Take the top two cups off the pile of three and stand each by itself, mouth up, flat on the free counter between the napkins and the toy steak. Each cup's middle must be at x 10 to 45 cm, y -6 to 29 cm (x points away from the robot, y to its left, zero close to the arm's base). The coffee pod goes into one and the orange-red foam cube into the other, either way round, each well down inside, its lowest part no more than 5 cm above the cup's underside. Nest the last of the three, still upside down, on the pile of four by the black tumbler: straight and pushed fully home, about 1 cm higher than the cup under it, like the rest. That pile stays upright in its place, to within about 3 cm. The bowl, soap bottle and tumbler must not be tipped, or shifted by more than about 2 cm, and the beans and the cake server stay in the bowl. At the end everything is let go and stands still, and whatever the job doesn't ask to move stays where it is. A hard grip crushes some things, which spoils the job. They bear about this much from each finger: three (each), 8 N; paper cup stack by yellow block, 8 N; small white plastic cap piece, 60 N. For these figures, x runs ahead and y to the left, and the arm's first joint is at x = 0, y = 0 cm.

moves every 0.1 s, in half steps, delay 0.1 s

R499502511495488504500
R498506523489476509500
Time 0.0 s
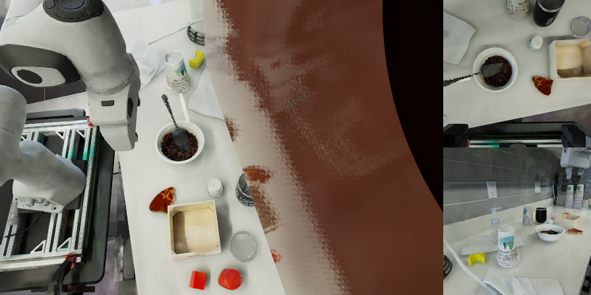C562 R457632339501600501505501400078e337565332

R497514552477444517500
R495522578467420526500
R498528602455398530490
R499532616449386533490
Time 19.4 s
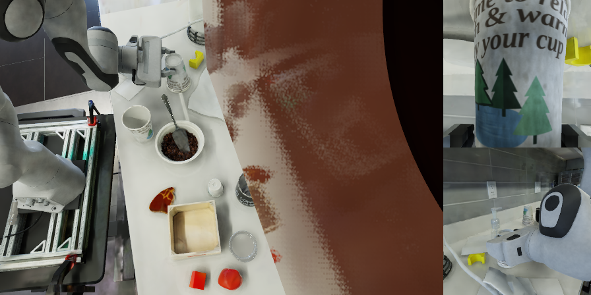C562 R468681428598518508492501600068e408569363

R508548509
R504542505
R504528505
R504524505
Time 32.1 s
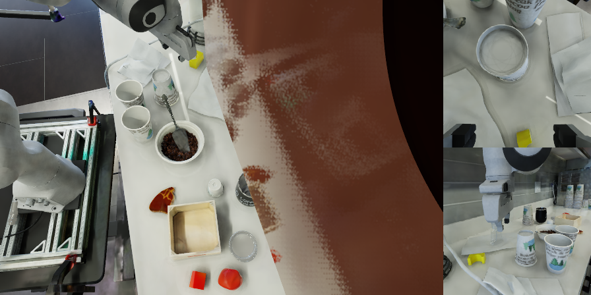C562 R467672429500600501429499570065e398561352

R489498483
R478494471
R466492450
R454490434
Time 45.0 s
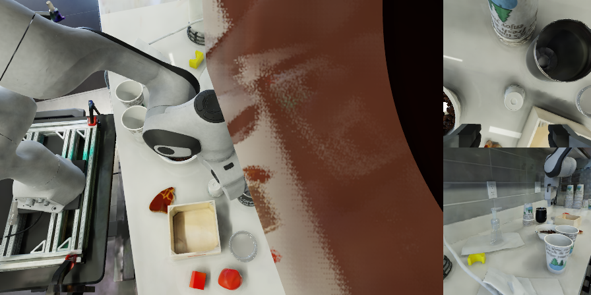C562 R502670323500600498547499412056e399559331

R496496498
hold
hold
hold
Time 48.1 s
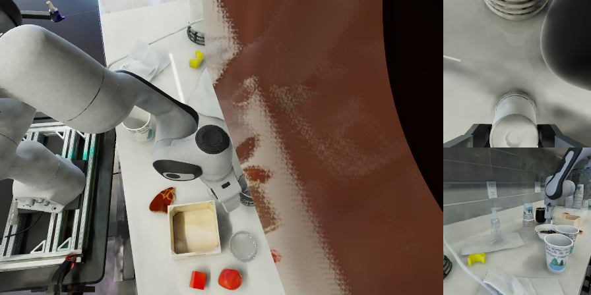C562 R501699323501600500548499412038e416567327

R497504500501500502495
R496504501501500502508
R496504501
R496504501
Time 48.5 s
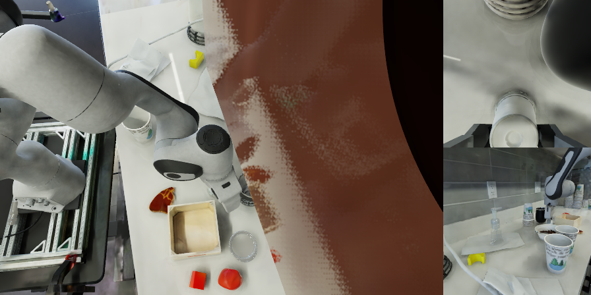C562 R501699323500600499548499412037e416568327

R496504501
R496504501
R496504501
R497504500
R497504500
R497504500
R497502500
R497484500
R497466500
R496412501
R496360501
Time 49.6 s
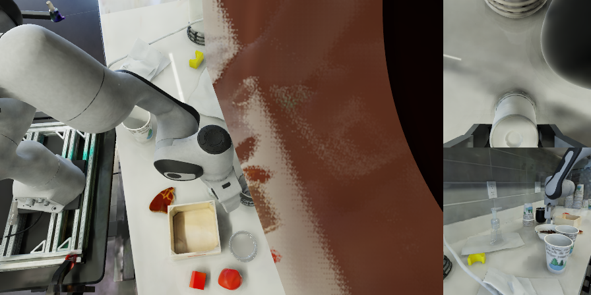C562 R500698323498600500547501412037e415567327

R488316513
R475292524499496493500
R442322546498496491500
R414364565498496491500
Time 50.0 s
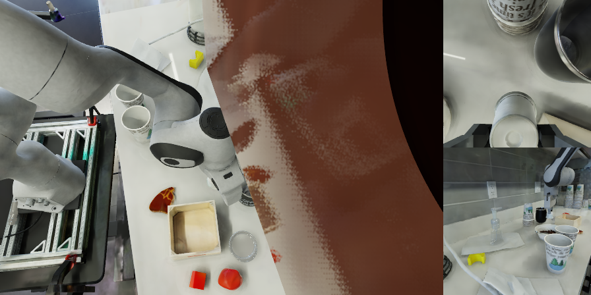C562 R500683324496600500546502411037e407562329

R373412592499496493500
R345444611499498493500
R326460622496500493500
R317464624495500491500
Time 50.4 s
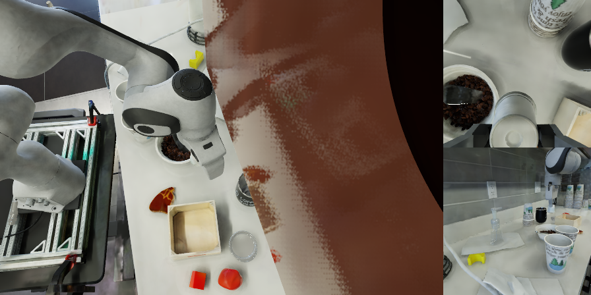C562 R486669338496600502549504413037e386557336

R314468624497502490500
R315470619495502488500
R322476609497504487500
R333482600495504485500
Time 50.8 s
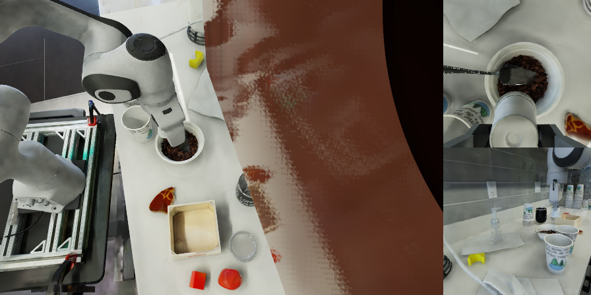C562 R462667360494600502550504413037e364557340

R368484570495504485500
R401486545495504485500
R444486514498504486500
R472488498501504489500
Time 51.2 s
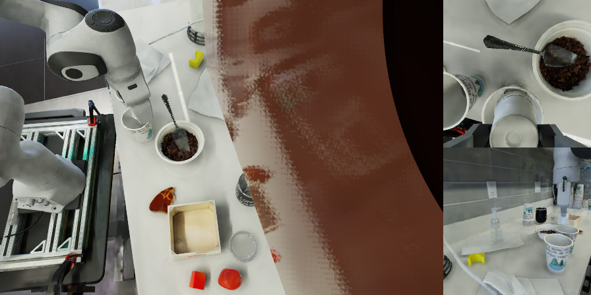C562 R443666374495600500550502413037e345561339

R488490489501504492500
R494492490501504492500
R495492491501504492500
R495490491501504492500
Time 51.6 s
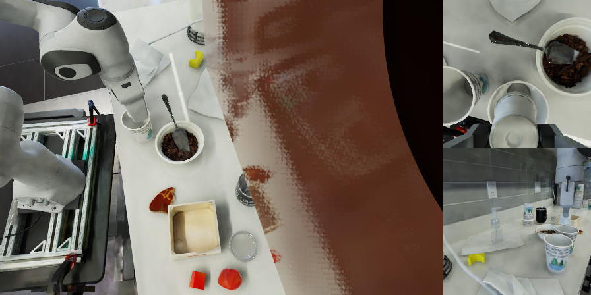C562 R441666374496600500550502413037e341563338

R495490491501504492500
R496492493499502493500
R499494496
hold
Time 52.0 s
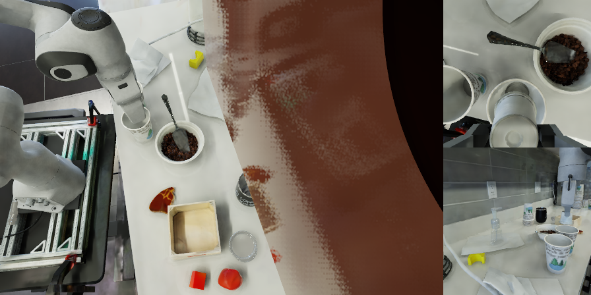C562 R441665373498600500548501412037e339564337

hold
R501502504
R501504504
R501504504
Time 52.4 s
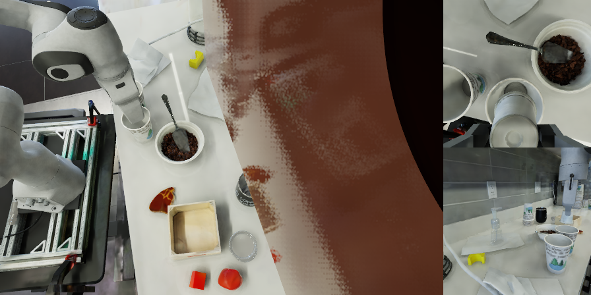C562 R441665372500600500548499412037e337565337

R503504503
R503504503
R503502503
R503502503
R503502503
R503500503
R503498503
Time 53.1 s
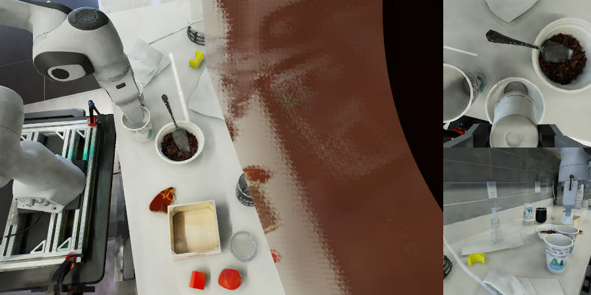C562 R440665372500600499548500412037e337565337

R503498503
R504496502
R504496502
hold
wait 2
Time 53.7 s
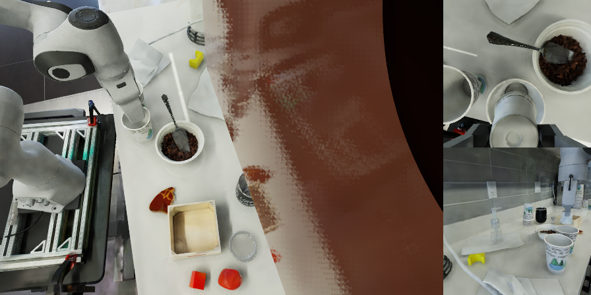C562 R441665373500600500549500413037e338565337

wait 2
R502518499
R504536502
R503564500
R500588500
R496594495
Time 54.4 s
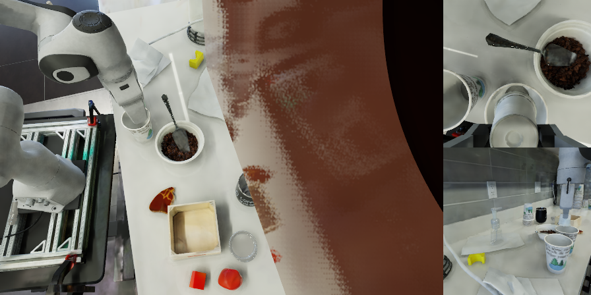C562 R442669374501600500548500413037e342563338

R494592492
R494574492
R495558491
R495536491
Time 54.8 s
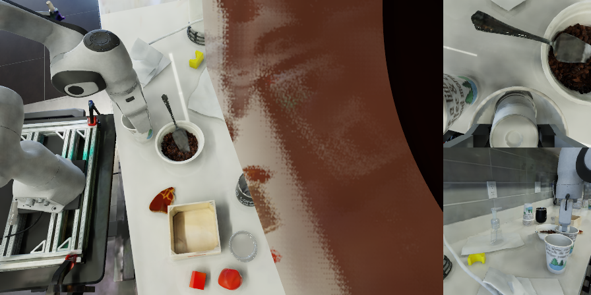C562 R441681374500600500549500413037e353559341

R494522490
R497512490
R497506490
R497504490499500496514
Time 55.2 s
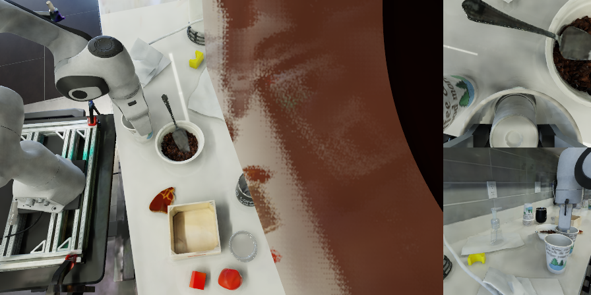C562 R441684374499600500548501412037e357558342

R495504488497500497505
R495504488
R495502488
R498500491
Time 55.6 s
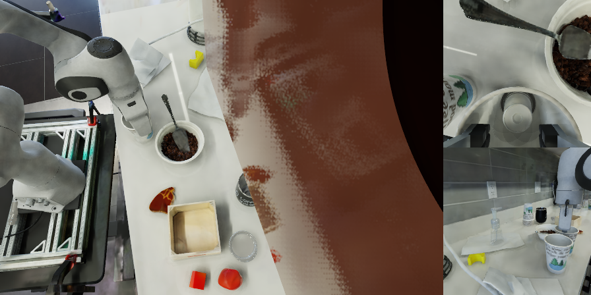C562 R441685374499600500548500412041e357558342

R499496496
R502494499
R502494499
hold
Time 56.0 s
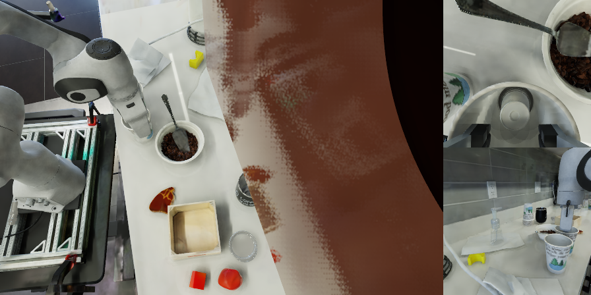C562 R441685373500600499548499412040e357558342

hold
hold
hold
hold
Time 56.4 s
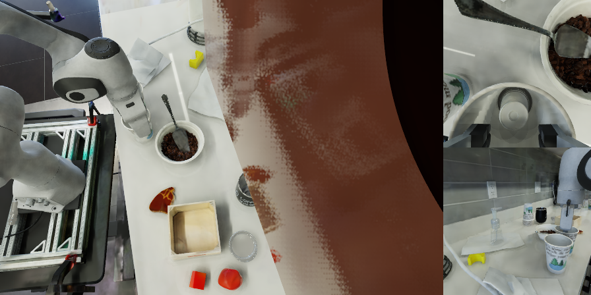C562 R441684372501600499548499412040e355559342

R498484501501500502492
R498468501501500502492
R500430497501500502495
R505396496501500502507
R516390473503504500500
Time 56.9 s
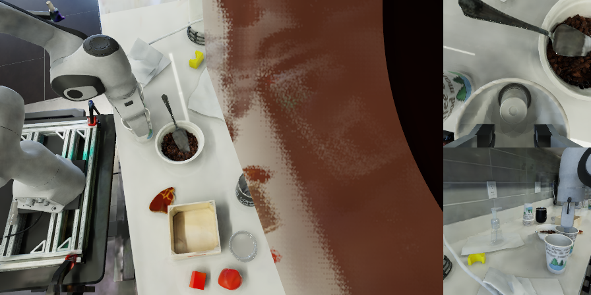C562 R440681372499600499548499412032e351560341

R525398450502508499500
R543430400500516497500
R559458363500522500500
R570480335500528503500
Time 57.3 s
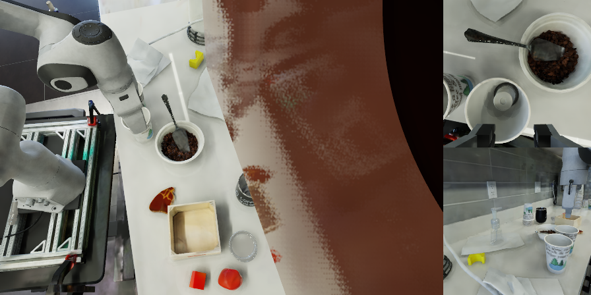C562 R444668365501600500543500410032e340564340

R574494321500530506500
R578502320500530506500
R585506325501530504500
R592514327501530504500
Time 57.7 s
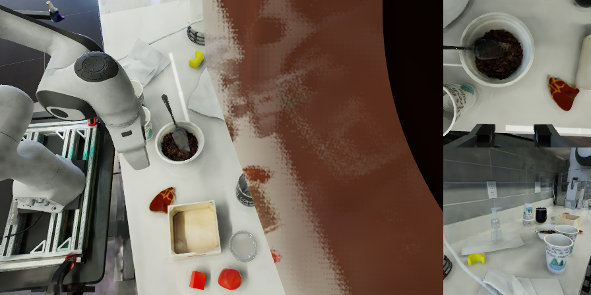C562 R453665339502600499528499404032e344563345

R596520326502530506500
R599526321502530506520
R603530318502530506520
R603534315502530506512
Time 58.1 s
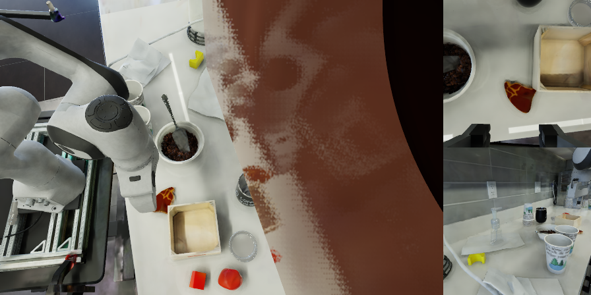C562 R463666314502600499512498401048e361558344

R603536312502530506500
R603538312504530505500
R603540310501532504500
R600540315501530504500
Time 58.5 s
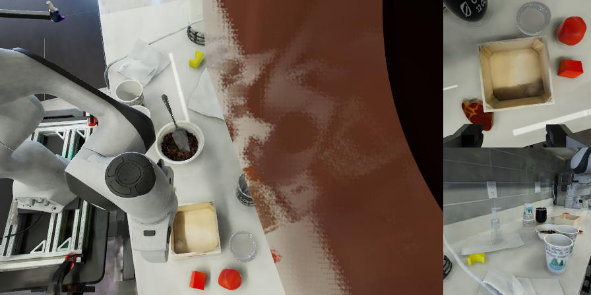C562 R474667289502600500497500400053e380556333

R595542322500530506500
R578538357500526506500
R563536389500522506500
R542528432501514507500
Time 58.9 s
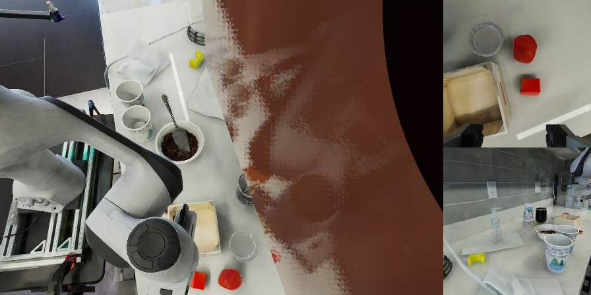C562 R484670266503600500485501401053e395559321

R526522460499510508500
R515516477499508508500
R509512482498506507500
R505512485498506507500
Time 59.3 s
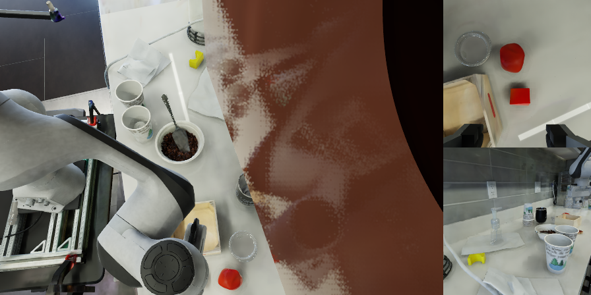C562 R488672261503600501482501402053e400562317

R505512485498506507500
R504512486500504506500
R505510488
R503508492
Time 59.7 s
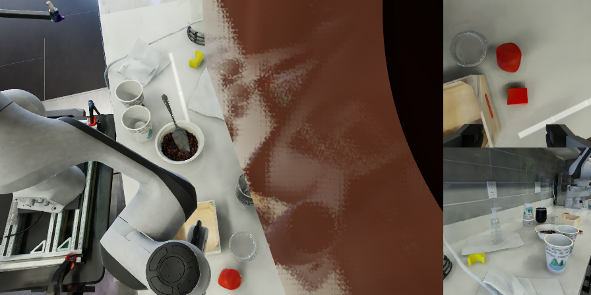C562 R488673260500600500481500402053e401562316

R502504496
hold
R500496506
R498496504
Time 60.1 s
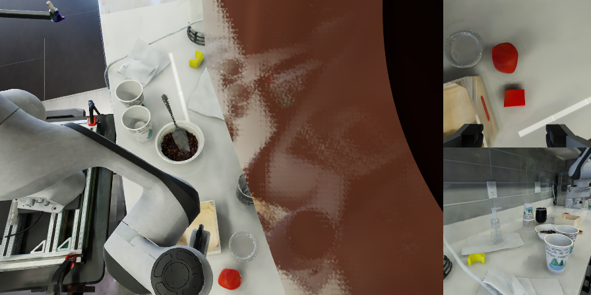C562 R489674259499600500480500402053e403563315

R498496504
R496496501
R496496501
R496496501
R497496503
R497496503
R495514504
R494534505
R488584508500502500500
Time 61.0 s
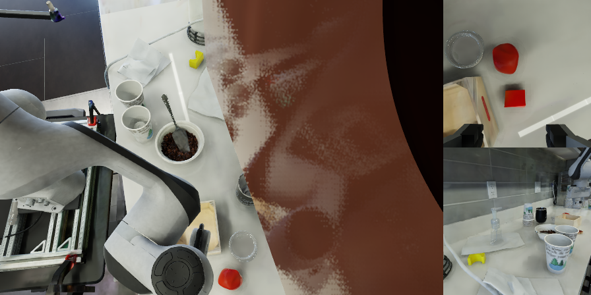C562 R489674259499600500480500402053e403563315

R488630508
R491652505
R497656503
R502622499
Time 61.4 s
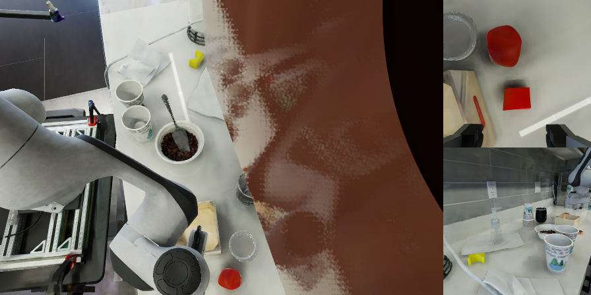C562 R486687261499600501480501402053e407566312

R507588496
R509550495
R510524494
R512512492496502495495
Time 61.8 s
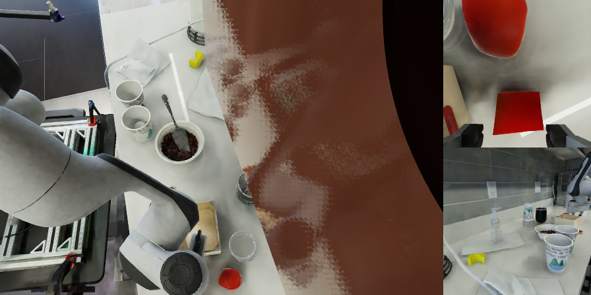C562 R486700261498600502480501402053e414571308

R512508492496502495495
R509510495497500497495
R505512496499500498495
R503510497500500500495
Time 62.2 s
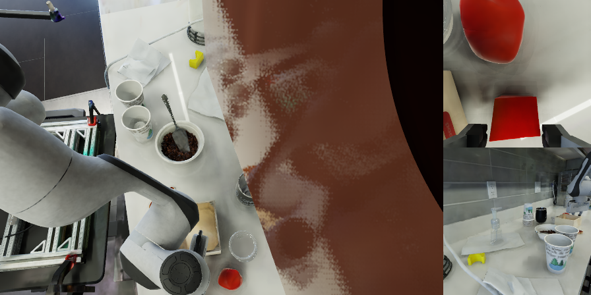C562 R487700261500600500479500402043e414571308

R502506499500500500495
R502502499500500500495
R502500499500500500495
R500500500500500500495
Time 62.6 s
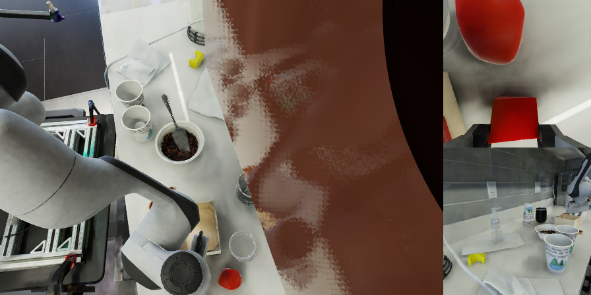C562 R487701260500600500479500402038e415571307

R500500500500500500495
R500500500500500500495
R500500500500500500508
hold
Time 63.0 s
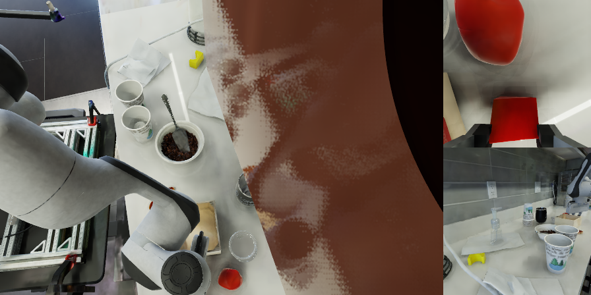C562 R487701260500600500479500402036e415572307

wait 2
R500484500
R499466498
R498418501
R495370504
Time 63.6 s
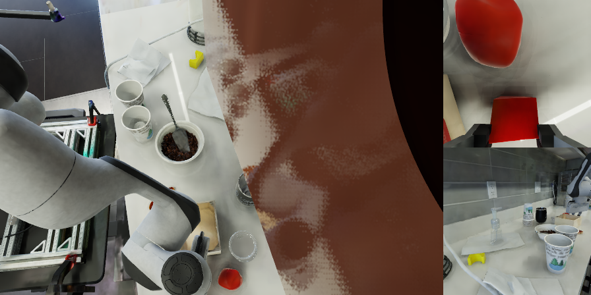C562 R488700260500600500479500402037e414571308

R482336526
R472320547
R452344591
R433378628
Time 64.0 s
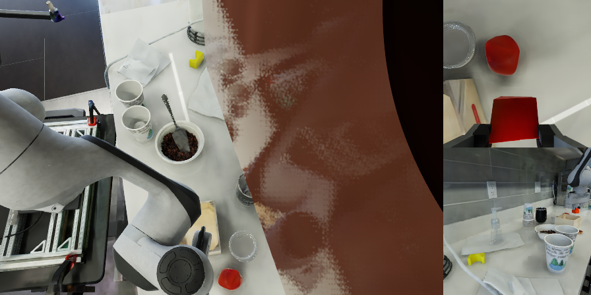C562 R489681260501600499479499402037e406565314

R411424667
R398456692
R392474703
R387478704
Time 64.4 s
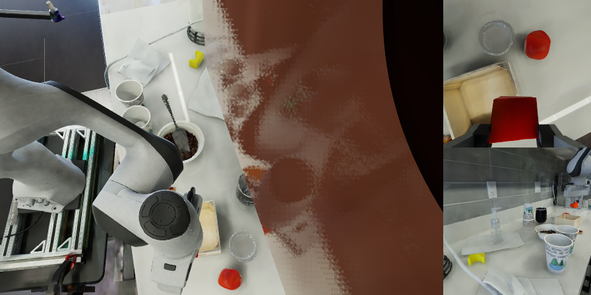C562 R483670281500600499480499402037e391558326

R385478701
R385478695
R385480692
R384482688
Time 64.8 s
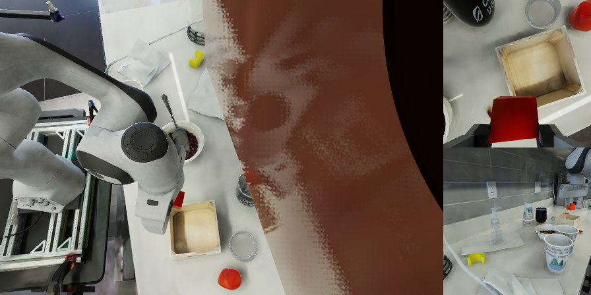C562 R473668310499600500480500402037e375556337

R384486685
R386490681
R388492677
R390496673
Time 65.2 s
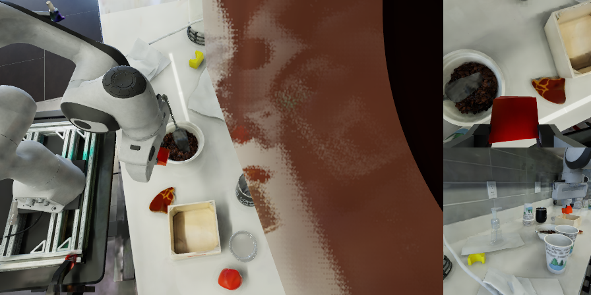C562 R461667339499600501480501402037e357558344

R393500667
R396502665e404536482
R399506662e427528479
R402508660
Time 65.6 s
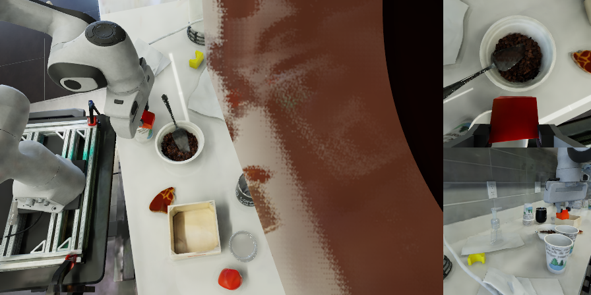C562 R450666364500600500481500402037e345562344

R408510652
R417508647
R438506613
R455508586
